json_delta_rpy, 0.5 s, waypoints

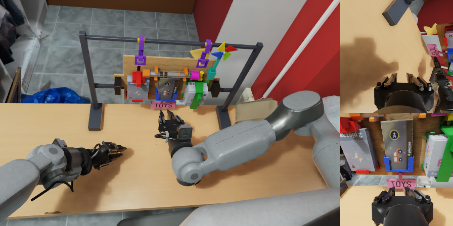R 526 56 81, 89 5 -45, 3 -100 -5, 26. L 387 223 58, 37 -65 -66, 40 -53 75, 29. Camera 15 232 873, 53 -20 -83, -16 -98 14

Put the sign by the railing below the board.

{"right": {"position": {"x": -2.8, "y": -1.8, "z": -2.9}, "rotation": {"roll": 0.3, "pitch": 0.5, "yaw": -0.2}}, "left": {"position": {"x": 0.0, "y": -0.1, "z": 0.1}, "grip": 0.34}}
